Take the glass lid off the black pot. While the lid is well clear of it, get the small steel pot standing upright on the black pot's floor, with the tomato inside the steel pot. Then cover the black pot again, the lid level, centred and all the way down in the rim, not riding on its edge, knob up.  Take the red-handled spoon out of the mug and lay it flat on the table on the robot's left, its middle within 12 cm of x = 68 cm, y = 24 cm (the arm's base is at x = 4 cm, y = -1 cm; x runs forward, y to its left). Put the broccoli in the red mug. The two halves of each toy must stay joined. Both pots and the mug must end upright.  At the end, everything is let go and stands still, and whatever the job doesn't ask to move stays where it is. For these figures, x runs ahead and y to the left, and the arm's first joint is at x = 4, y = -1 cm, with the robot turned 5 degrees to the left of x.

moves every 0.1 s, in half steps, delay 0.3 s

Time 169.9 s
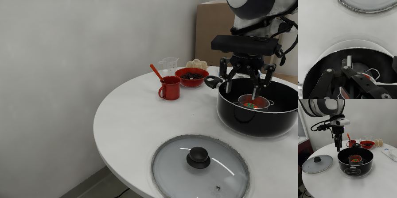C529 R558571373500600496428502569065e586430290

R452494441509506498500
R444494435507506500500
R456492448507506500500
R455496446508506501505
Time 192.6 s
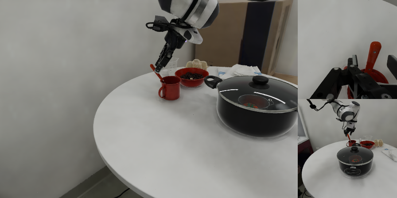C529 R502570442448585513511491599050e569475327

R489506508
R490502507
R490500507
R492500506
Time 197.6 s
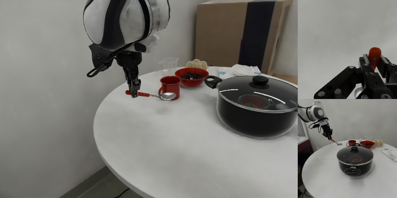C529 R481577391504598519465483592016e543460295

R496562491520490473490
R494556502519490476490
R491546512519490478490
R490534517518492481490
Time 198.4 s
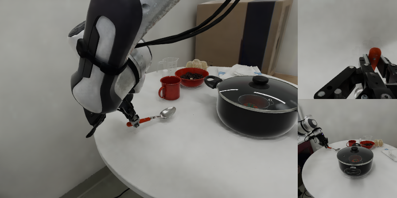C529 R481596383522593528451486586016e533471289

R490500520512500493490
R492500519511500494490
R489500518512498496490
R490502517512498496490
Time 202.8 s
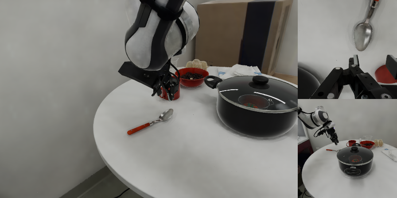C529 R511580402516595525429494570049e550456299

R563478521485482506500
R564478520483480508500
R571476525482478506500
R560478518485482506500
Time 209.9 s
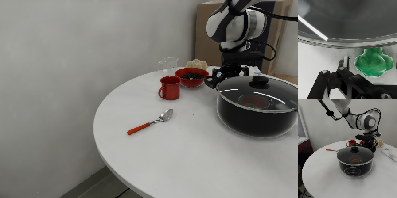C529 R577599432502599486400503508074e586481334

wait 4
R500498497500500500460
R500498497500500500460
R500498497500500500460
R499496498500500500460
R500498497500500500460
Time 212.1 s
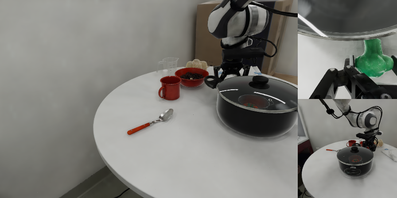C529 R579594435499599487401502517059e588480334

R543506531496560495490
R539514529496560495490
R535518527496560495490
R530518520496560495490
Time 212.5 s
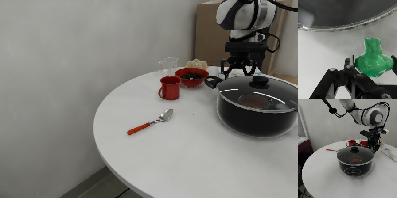C529 R586591438495599487410501543059e591480335

R528516517496560495490
R525514517496560495490
R524514515496560495490
R525516514498560494490
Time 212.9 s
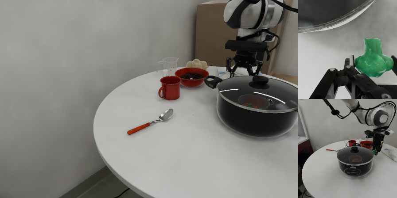C529 R591592440491599488426501567059e593482335

R527518513498560494490
R527518510498562494490
R528518507498562494490
R526518505499562496490
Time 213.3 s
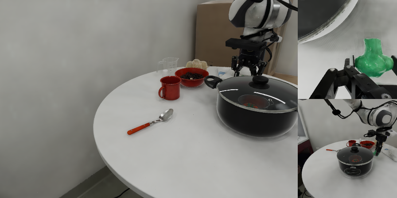C529 R594592441488599490448502585059e594482335

R526516505499560496490
R526512501498560497490
R524508499498560497490
R524506499498560497490
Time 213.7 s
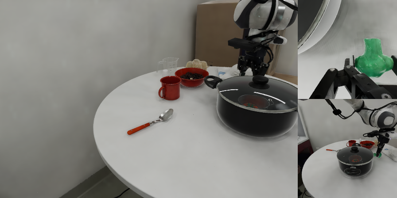C529 R599593442486599494475502597059e595482335

R523504498498560497490
R522502496496560495490
R519502496496558495490
R509500496498542494490
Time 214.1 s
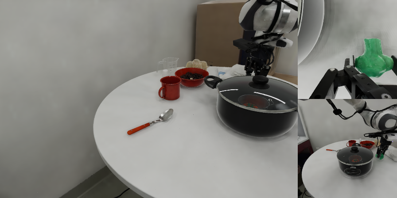C529 R603595442484599498503503600059e595481335

R503506498499530496490
R498510497499520496490
R499514498498516497490
R500516497498514497490
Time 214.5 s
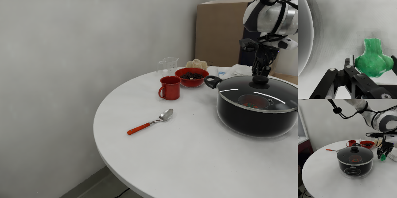C529 R607596442485599501525503597059e595480335

R501516502499512496490
R501514504499510496490
R498510504499508496490
R496508505499506496490
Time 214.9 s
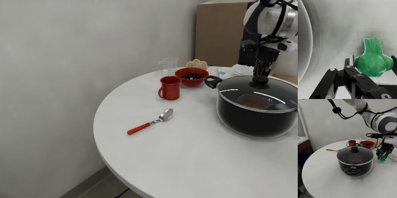C529 R607597441484599501530504595059e595480335

R498508507499506496490
R498508507499504496514
R498508507499504496513
R496508505499504496513
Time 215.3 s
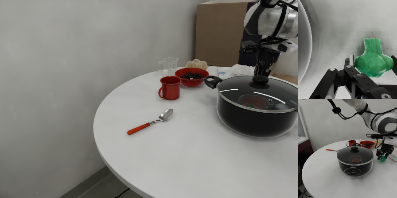C529 R608598441484599501531504595059e595480335

R498508507500502497507
R499508506
R502506506
R504502505
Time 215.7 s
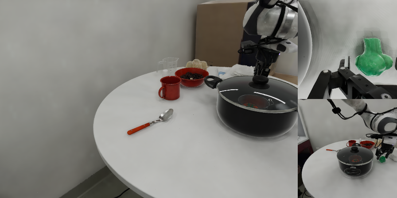C529 R607598441486599501533504594072e594480335

R502500506
R499498506
R498498504
hold
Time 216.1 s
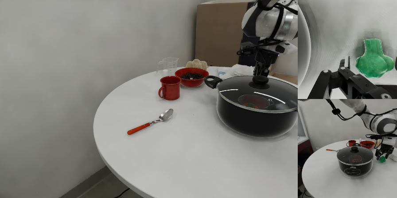C529 R607599441486599501534503594072e594481335

hold
hold
hold
hold
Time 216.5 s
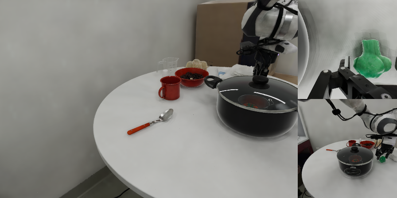C529 R607599442487599502533503594072e593482335

R497502500497498492500
R493502500495496484500
R487506500491492472500
R484508499489490461500
R486506498491490467500
R490506500492490466494
R497504500492490466494
R504502499491492467500
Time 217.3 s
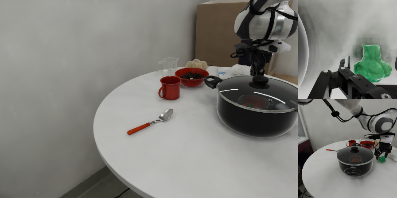C529 R604600442498600499530502595072e589484335

R503502500492492466491
R500502503491492462491
R501500502493492470494
R504498502495494479500
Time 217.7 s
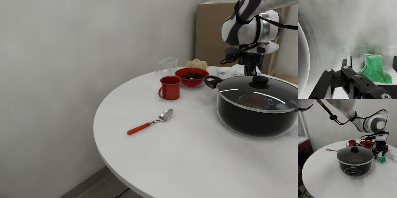C529 R602601442514599496526501596060e582489335

R511496502496496485500
R518492501497498490500
R517490500498500491500
R513490498497500492500
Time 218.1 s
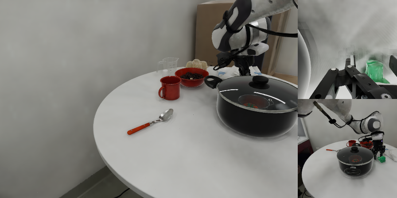C529 R600602443522597495524500597056e580492335

R508492497
R503496498
hold
hold
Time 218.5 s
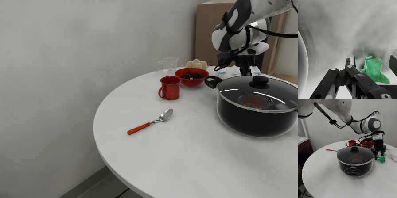C529 R602601443525597494524500597056e580493335

hold
hold
hold
hold
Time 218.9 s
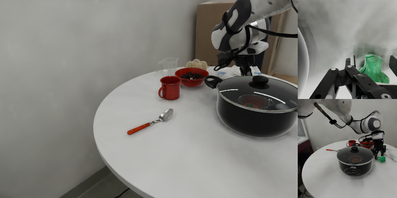C529 R602601443525596493524501597056e580493335

hold
R500498500501500502460
R500498500501500502460
R500498500501500502460
R500498500501500502460
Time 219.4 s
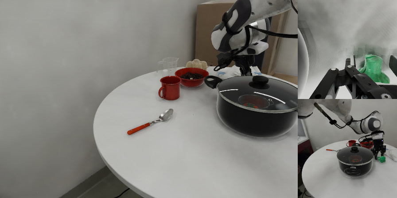C529 R602601443526596493524501597054e580493335

R500498500501500502465
R498500501501500502474
R497500500501500502476
R497500500501500502476
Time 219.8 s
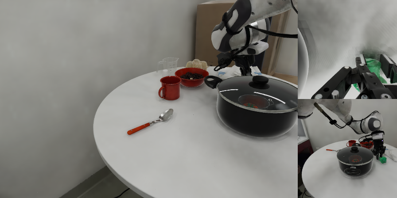C529 R602601443526596493524501597025e580493335

R497500500501500502476
hold
hold
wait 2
R485470496500500507490
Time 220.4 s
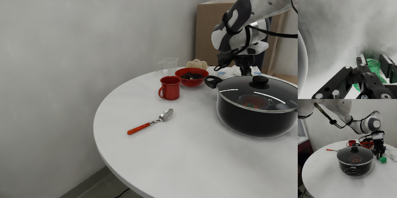C529 R602601443526596494524500597025e579493335

R473440497504500515490
R432418496504500529490
R394406491507498542490
R380416487506496545490
R385432483505494541490
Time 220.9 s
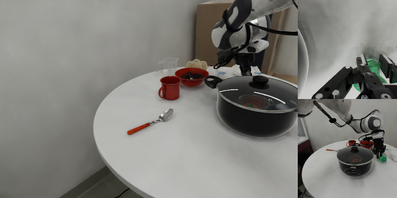C529 R598595444519598496525499597025e579487334

R396448480505494536490
R427468482503494528490
R429472485505494526490
R427472489506496528490
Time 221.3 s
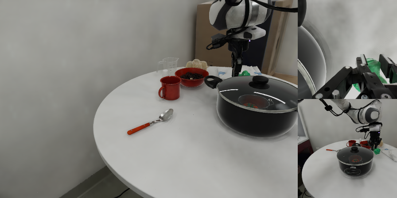C529 R582585444501600500525500597025e579478331

R416466490505496531490
R432468493505496526490
R432464493505496526490
R429462495506496528490
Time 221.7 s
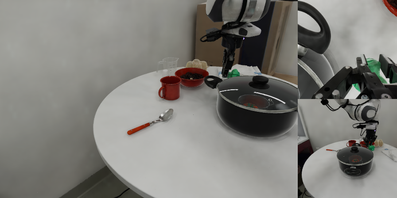C529 R570581443489599503525500597025e578473329

R420460497507496532490
R438468496506496528490
R438466496507496527490
R433464497506496528490
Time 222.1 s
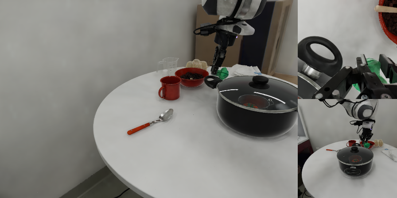C529 R556576442474596506524501597025e579469327

R423462497508496531490
R439466498506496525490
R439468498506496525490
R434466499507498527490
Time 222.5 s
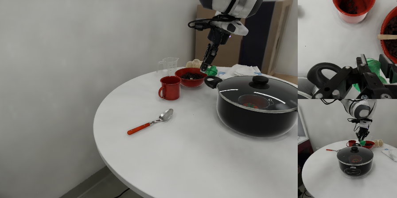C529 R546573442463593508524501597025e579467326

R430466500507498530490
R441470501507498527490
R451476501507498522490
R462482503507498520490
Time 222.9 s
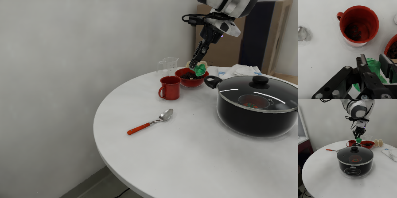C529 R534568441452587510523501597025e579465326

R468488504506498518490
R474490505505498516490
R481490504505498514490
R485492506506498511490
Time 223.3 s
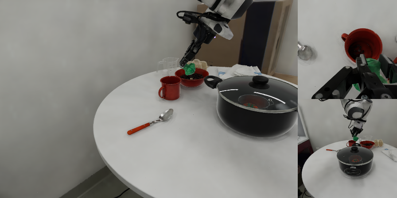C529 R526566441444582512523502597025e579465326

R488494507504498509490
R489494508504498509490
R489494508504500509490
R493496510504500509490
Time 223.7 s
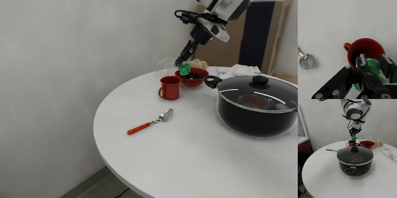C529 R522565440440579513522502597025e580465326

R498498511503500508490
R504500512504498505490
R508500511
R508500511
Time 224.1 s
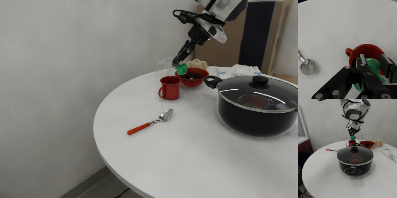C529 R519565440438577513522502597025e579465326

R507500512
R507500512
R506500511
R504500509
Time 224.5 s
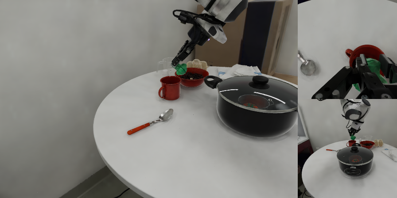C529 R519565440437577513522501598025e580465326

R500502507
R496502505
R495502504
R495502504
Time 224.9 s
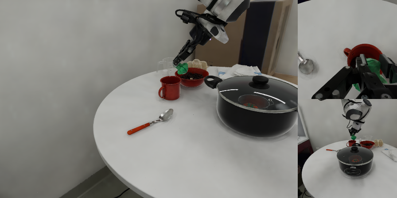C529 R521564441436576514522501598025e581465326

R496502505
hold
hold
hold
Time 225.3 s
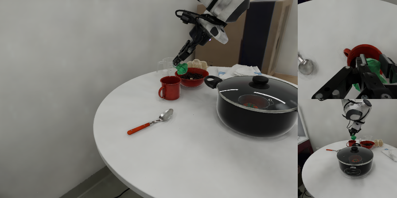C529 R520565441436576514522500598025e581465326

hold
hold
hold
R482504503
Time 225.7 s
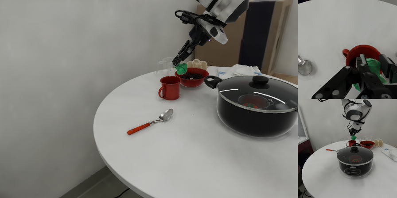C529 R520565442436576514522500598025e580466327

R463512507
R448522514
R439530518
R452546519
R468560517
R486564515
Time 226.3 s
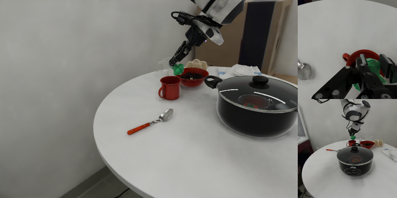C529 R514566443436575513520500598025e578469328

R496560515499506498490
R499550516500506500490
R498530514
R497522512
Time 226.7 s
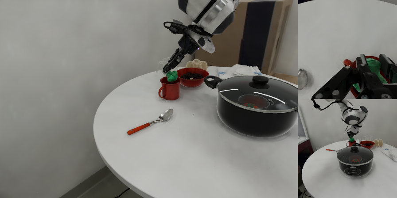C529 R510577443436576512520501598025e576477330

R498516511
R500516510
R500518510
R502520509
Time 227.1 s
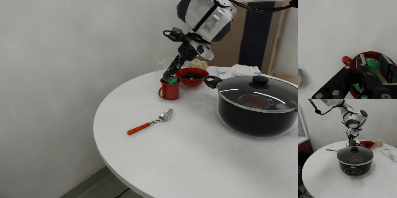C529 R510580443436576512520502598025e575480331

R502520509
R499516508
R499510508
R499504508
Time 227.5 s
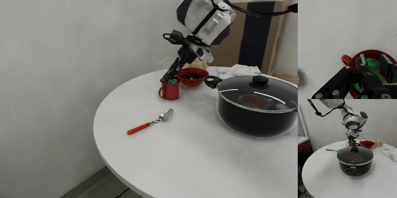C529 R510583443436576512521502598025e575482332

R500500507
R500500507
R502500506503502500514
R501500504503500500508
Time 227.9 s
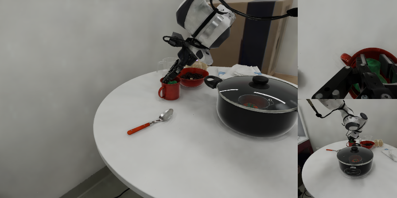C529 R510584444436576513522502598025e575483332

R501500502502500499508
hold
hold
hold
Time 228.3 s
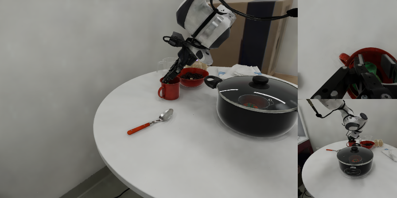C529 R510584445436576514522501598033e576483332

hold
hold
hold
hold
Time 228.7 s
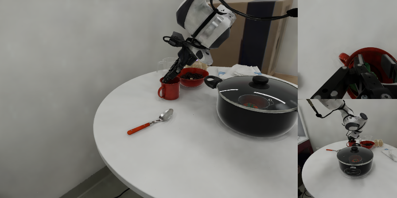C529 R510584445436576514522500598032e576482332

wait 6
R512478496
R522454493
R543422488500500500526
R565396480497500500526
R579388469496498501540
R588388457494498499540
R568422454493496500533
R544456455493496500524
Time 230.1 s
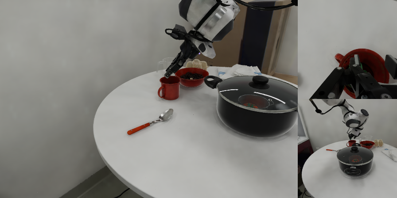C529 R517572447436575517524498597056e578475330

R522482456493496500516
R510498463494496499508
R506500468494496499500
R505494474494496499500
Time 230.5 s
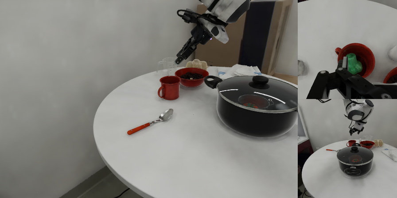C529 R523564445436575517524499597085e581467328

R505490479
R505488486
R507492492
R506498498
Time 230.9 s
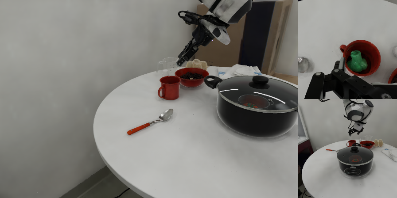C529 R523565442436575514523501597085e582466327

R506502501
R502504503
R501504504
R498504504
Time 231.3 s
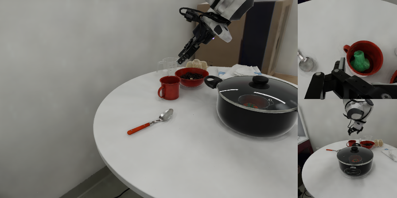C529 R524564441436576513522501598085e582464326

R498502504
R498502504
R498502504
R498502504
R498502504
R498502504
R498502504
R498502504
R498502504
R498502504
R498502504
R499502506
R499500506
R498500504
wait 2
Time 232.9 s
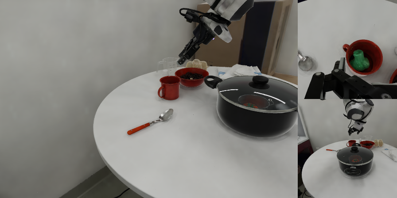C529 R524564442436576513522501598085e582465326

done
